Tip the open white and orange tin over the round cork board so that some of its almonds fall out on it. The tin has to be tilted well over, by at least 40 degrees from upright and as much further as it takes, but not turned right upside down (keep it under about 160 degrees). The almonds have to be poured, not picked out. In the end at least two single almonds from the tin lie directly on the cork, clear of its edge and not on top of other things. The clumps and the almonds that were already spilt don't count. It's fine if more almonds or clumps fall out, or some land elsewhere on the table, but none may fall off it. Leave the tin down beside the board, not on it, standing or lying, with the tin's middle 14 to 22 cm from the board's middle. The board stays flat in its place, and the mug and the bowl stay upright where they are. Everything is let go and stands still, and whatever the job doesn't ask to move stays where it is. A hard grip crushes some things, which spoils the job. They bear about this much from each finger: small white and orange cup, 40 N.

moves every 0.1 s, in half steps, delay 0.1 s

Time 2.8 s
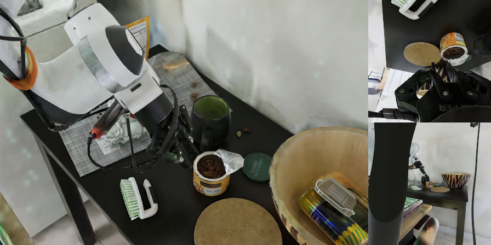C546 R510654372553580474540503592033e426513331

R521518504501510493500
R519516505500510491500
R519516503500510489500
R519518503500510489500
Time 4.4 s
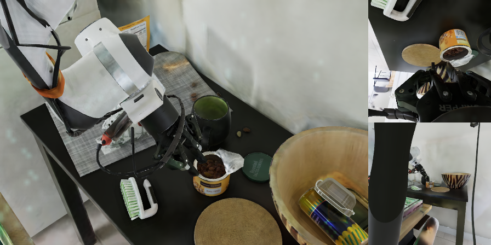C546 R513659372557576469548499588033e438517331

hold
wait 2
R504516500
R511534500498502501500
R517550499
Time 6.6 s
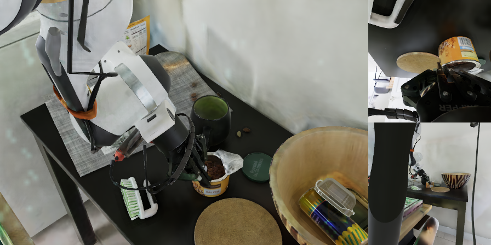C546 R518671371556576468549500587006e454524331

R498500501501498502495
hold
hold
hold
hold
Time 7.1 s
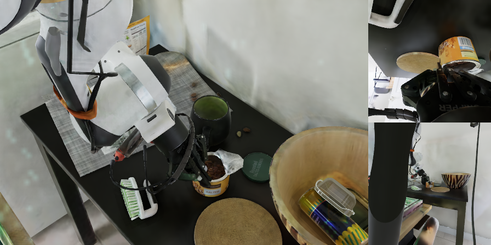C546 R518671371556576468549500587006e454524331

R496486502
R496472502
R496452500
R497432493
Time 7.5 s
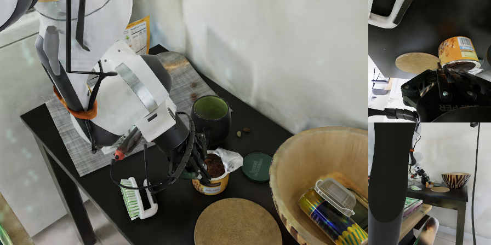C546 R518670373556578471547499588006e452523331

R496438486
R495450485497504497495
R492466482495504498495
R490480483496504500495
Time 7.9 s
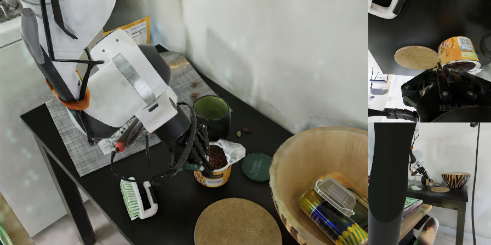C546 R519664373557577471547499588006e447521331

R489486485496504502495
R490488487496506502495
R493488490
R497488493
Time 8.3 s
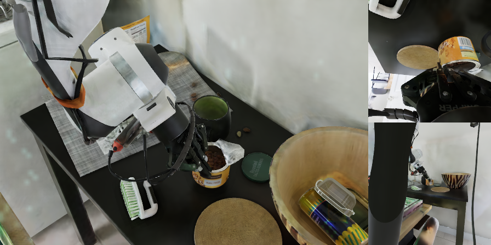C546 R518663372556577470548500588006e446520331

R499492494
R502496495
R502500495
hold
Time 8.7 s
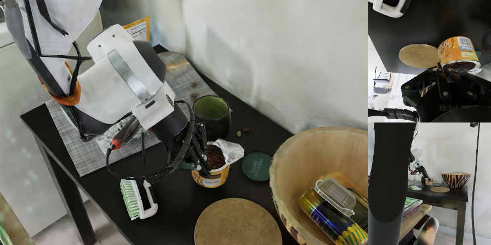C546 R518662371556577469549500587006e444519331

hold
hold
R502502504
R502502504
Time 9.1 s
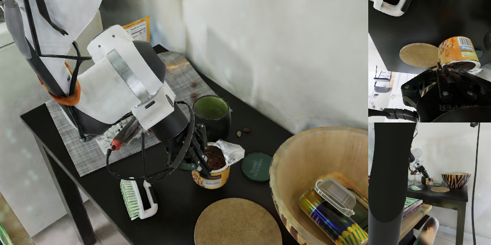C546 R518662371556577468549501587006e444519330

R502502504
R499490492507500506495
R496478480514502511495
R493464464525502522495
R490448448532504528495
R490444437537504530495
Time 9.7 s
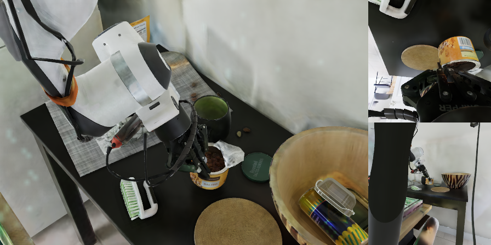C546 R517661368546585474551498586006e439517329

R491444434539504529495
R490456439543502527495
R493466444543502527495
R495482450544502526495
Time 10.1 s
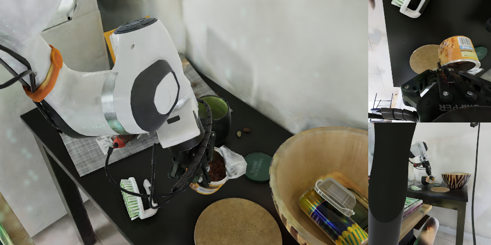C546 R516655359528595489556492583006e429513326

R497492453545502528495
R500504456549502531495
R503514457554504533495
R505524456556504537495e548508481
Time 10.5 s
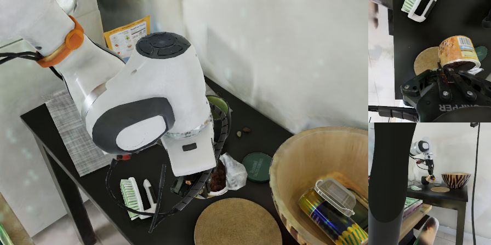C546 R515655353515599506560486579006e426512325

R509532461556504539495e571516477
R520540471556502539495e597524477
R532546477553502536495
R536554478548502534495
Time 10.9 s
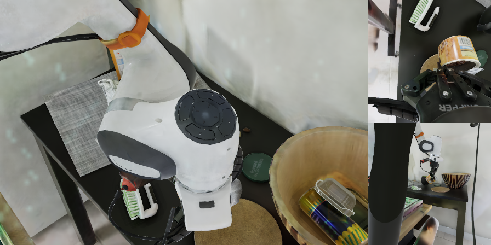C546 R512659347496595532565478573006e433514321

R534560478545502533495
R534562478543504533495
R532562479543504533495
R532552479541502534495
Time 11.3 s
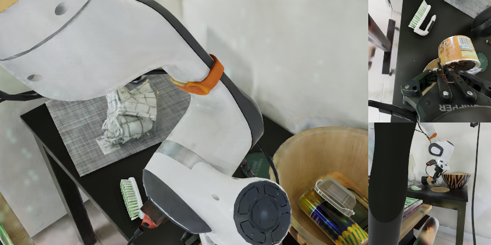C546 R514665346481583553569473567006e448520317

R531542480539502533495
R529530483535502530495
R527522482532502528495
R523516483528502525495
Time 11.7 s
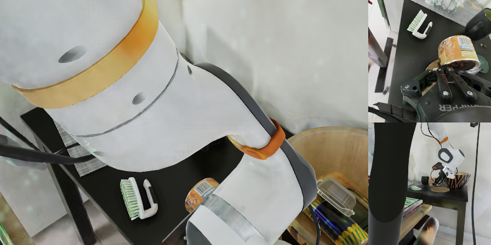C546 R516669345470567568573471561006e462529311

R519512483526502524495
R515510480523502523495
R513510479520502522495
R513512479518502521495
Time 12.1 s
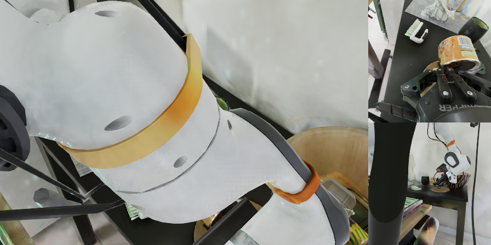C546 R517668344464554576576470557006e469536306

R510512478517500519495
R508512479515500520495
R506514480515500520495
R506514478515500520495
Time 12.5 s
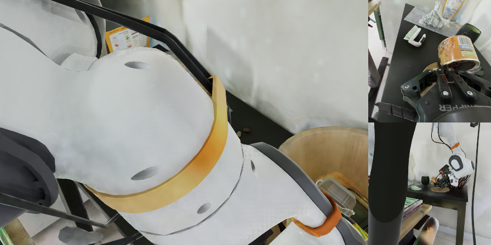C546 R518668344461544581578470554006e473542302

R506514478513500520495
R506514478513500520495
R505512481513500520495
R503510481512500523495
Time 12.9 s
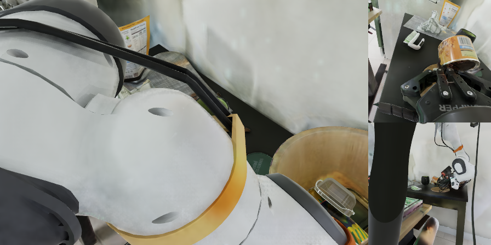C546 R519668343458534584580469552006e477548299

R502508484512500523495
R501504487512500523495
R501498488513500525495
R500494489511502526495
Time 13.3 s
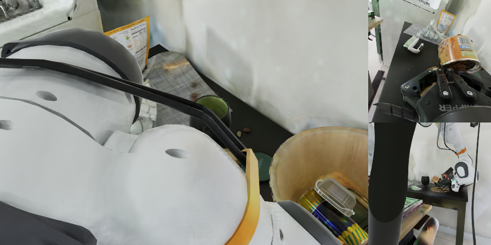C546 R519667343456524587581469550006e479553296

R500490489511502526495
R501496488505502522495
R501504488501500517495
R501508488496500515495
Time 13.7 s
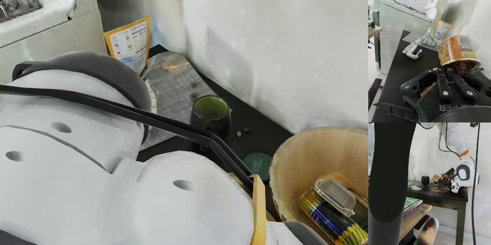C546 R519664343455515588583470548006e480556294

R500510489495500513495
R500510489493500514495
R497512488493500514495
R497512488494500511495
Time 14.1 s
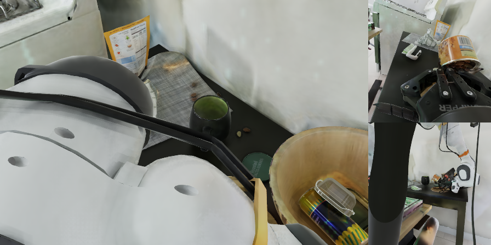C546 R519664343455515588583472547006e481557294

R495510489497500508495
R496508491
R495504493
R496502495
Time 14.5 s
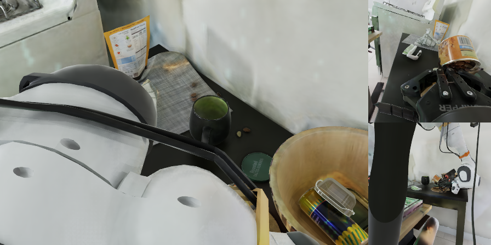C546 R519665342455514588585476547006e481559293

R497500497
R497500497
hold
hold
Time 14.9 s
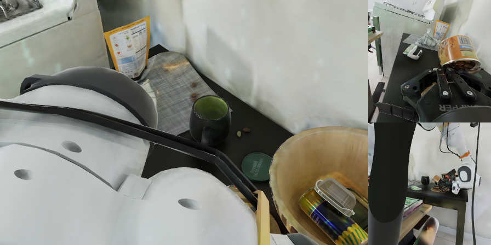C546 R519665342455514588585476547006e481559293

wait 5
R497500503493500494495
R495502504486500489495
R493498505474500481495
R491494508464500472495
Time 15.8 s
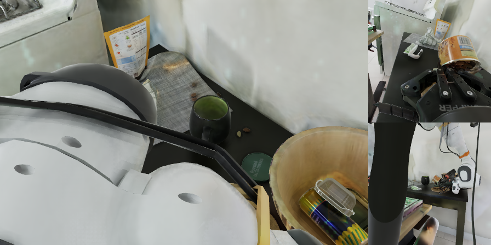C546 R520666342455519587584476549006e480556295

R483486512459500466495
R479482512455500463495
R472482510454500461495
R468486507454500459495
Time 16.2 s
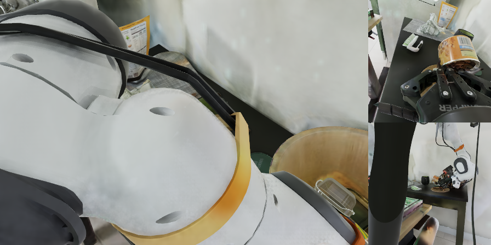C546 R521665344459542581580474554006e474544302

R467490510454498459495
R466494513454498461495
R466496517454498461495
R468496521454496461495
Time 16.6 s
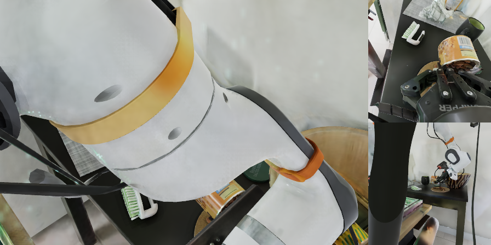C546 R519664347467565569575473561006e463530311

R469490524454496461495
R470482526455498463495
R471478528455498463495
R470476526455498463495
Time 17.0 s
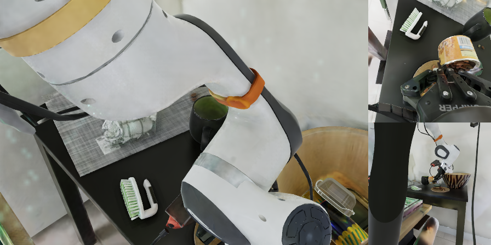C546 R518663353479582553567473569006e451521318

R469476524454498461495
R469478524454498461495
R468480523456498460495
R468480521456498460495
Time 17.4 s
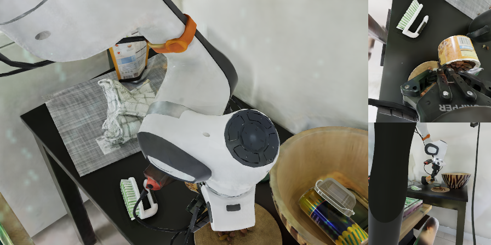C546 R515661359493594533560478576006e439516324

R467484519458498459495
R468484516460498459495
R466488517462498458495
R466488517464498459495
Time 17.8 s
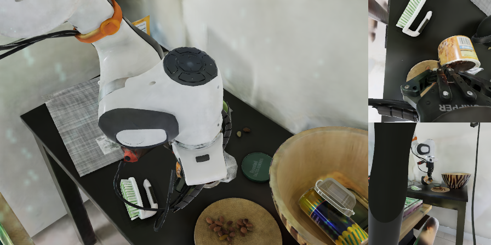C546 R511659363510599511554486583006e431514326

R468492516466498458495
R469496518465498454495
R471502517463496451495
R469508520461496447495
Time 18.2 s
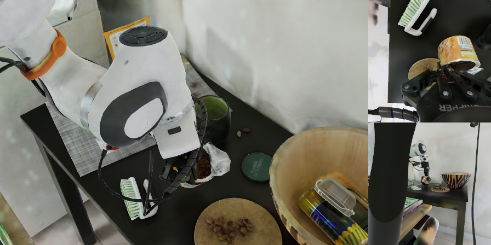C546 R508659366523597496551491586006e428513327

R472514517458496444495
R481516517456496441495
R495524519459496442495e543516538
R500532529466496447495
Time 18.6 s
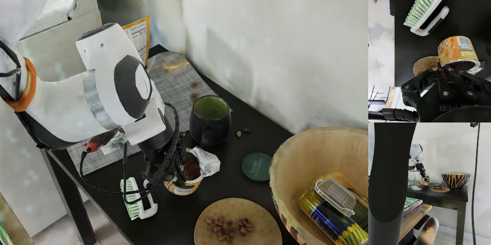C546 R504661364545586475548500588006e429514329

R500532535481496467495
R497540532494498487495
R498542521
R497540512
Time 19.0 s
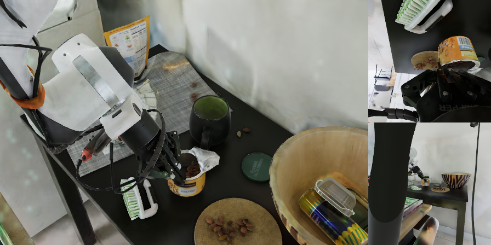C546 R505664367558575469547500588006e435516333

R493540510
R491536508
R488536507502498505495
R488536507502498505495
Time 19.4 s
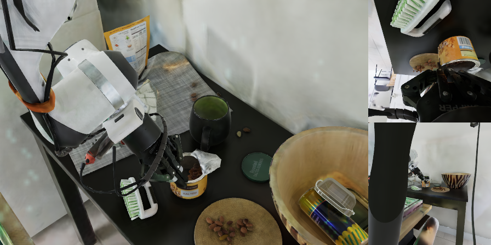C546 R505667367559575469547500588006e439518334

R487534506502498505495
R487530506502498505495
R487524506502498505495
R488520507
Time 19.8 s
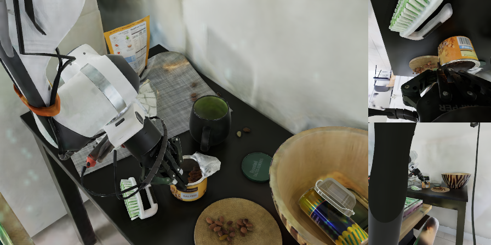C546 R505669367559575469547500588006e441519335

R488516507
R487516506
R487516506
R487516506
R489512505
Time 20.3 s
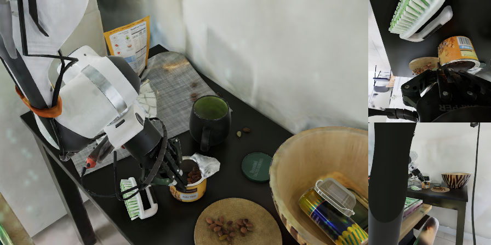C546 R505670367558575469547500588006e442519335

R493506505
R496504506
R496504506
R496504506
R495504504
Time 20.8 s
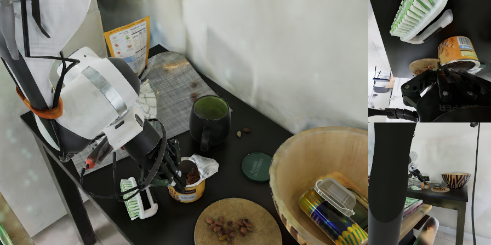C546 R504671368558576470547500588006e443519335

R496502502
hold
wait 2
R497502499498500501529
R497502499498500501529
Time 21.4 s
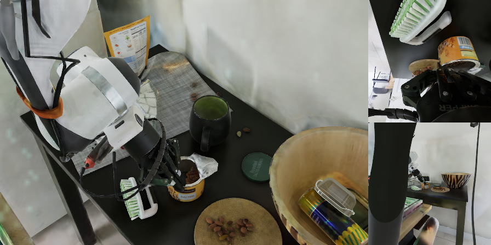C546 R504671368557576470547500589007e443519335

R497502499498500501527
R503498497498500501518
R507494495499502498509
R507494495
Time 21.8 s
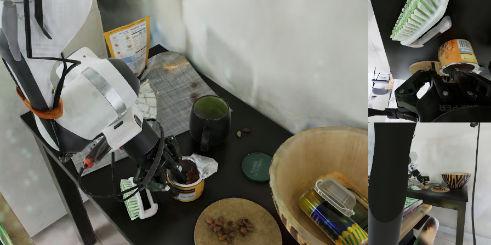C546 R503672368557577470546500589034e444520335

R505494496
R503494497
R503496497
R503496497
R503496497
R502496495
R494472501
R485448505
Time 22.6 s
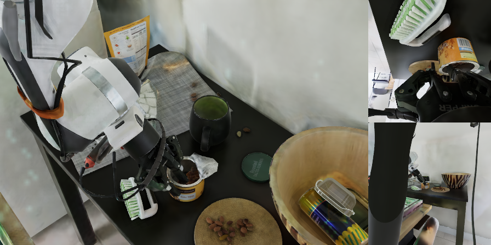C546 R504671368557577470547500588034e442519335

R472408510
R459374516
R459368511
R465372505499494498500
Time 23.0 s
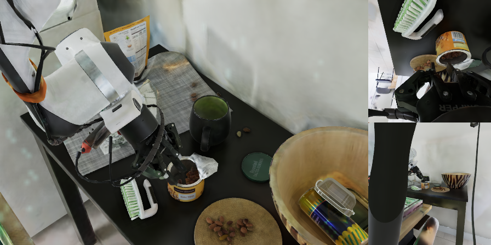C546 R501659371555577468549501587034e430515333

R472412497498494496500
R477450493499494498500
R481482491
R482500495
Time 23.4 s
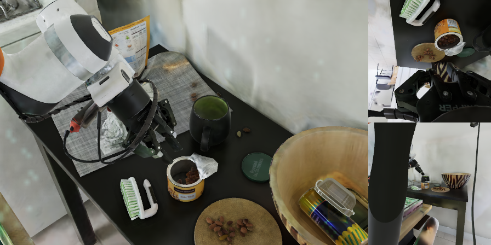C546 R500647371558575469548500588034e413512330

R484506498
R486506502
R490504502
R494500501
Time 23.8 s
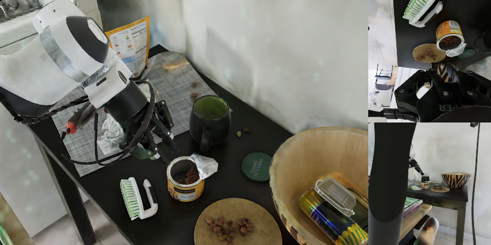C546 R498648371557576469547500588034e412512330

hold
hold
hold
hold
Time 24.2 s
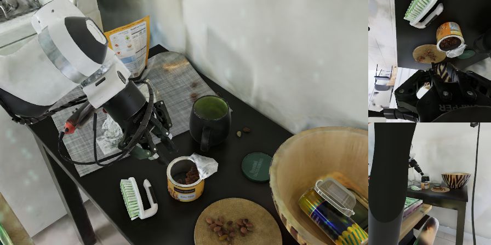C546 R498648371557576470546500589034e411512330

hold
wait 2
R520502491502500505500
R541502480505498511500
R567504468507496516500
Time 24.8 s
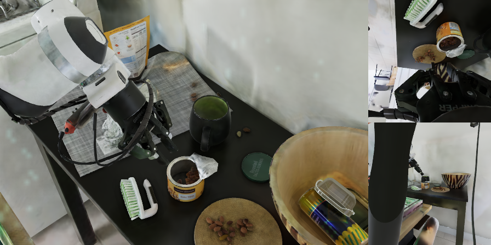C546 R499648370556577471546500589034e412511329

R586506458511496519500
R593508459512496521500
R592528462510494522500
R588548468510494522500
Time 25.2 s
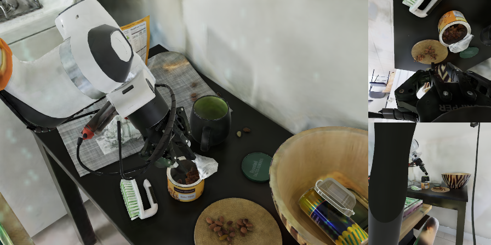C546 R510647363550583476544500590034e416512327

R586564471510494522500
R584572472510494522500
R580572473509494520500
R573566477507494516500
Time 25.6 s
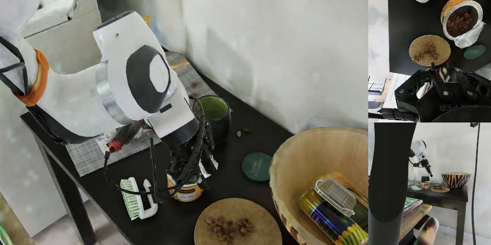C546 R520653358541589481543500590034e428513326

R564558483506494513500
R552548488503494512500
R545538489502496510500
R539532489503496507500
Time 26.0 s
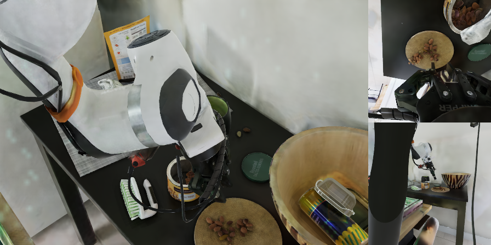C546 R526659356536592484541500591034e438516324

R535526489503498507500
R532524488503498507500
R530522489503500507500
R528522490503500507500
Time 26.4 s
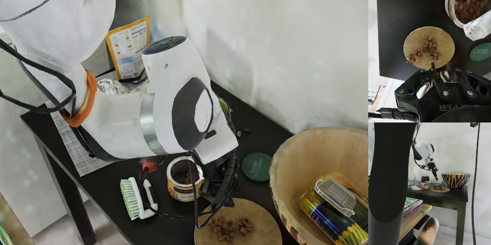C546 R530660355534593485540500592034e442517324

R528522490503500507500
R522522490502500505500
R516520493
R511520495
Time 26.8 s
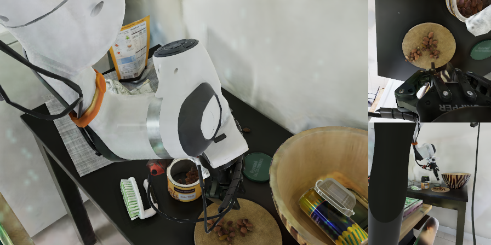C546 R532660354533593486539500592034e444518323

R509518496
R509516496
R509516496
R509514496
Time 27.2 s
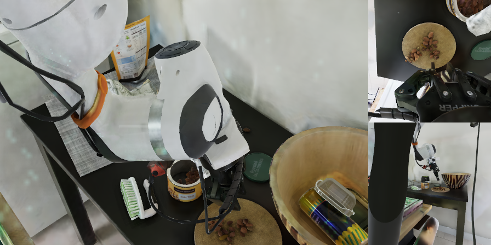C546 R532661354532594486540500592034e445518323

R507512497
R506506499
hold
hold
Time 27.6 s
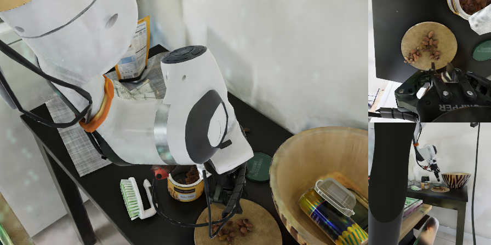C546 R534663353531594487540500592034e447519322

hold
R497496499
R497496499
R497496499
R497496499
R497496499
R497496499
R497496499
R497496499
R497498499
R496498500
R496500500
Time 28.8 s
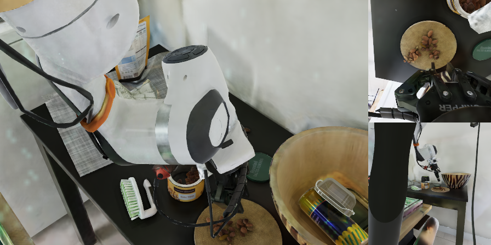C546 R534663353532594487540500592034e447519322

R496500500
hold
hold
hold
hold
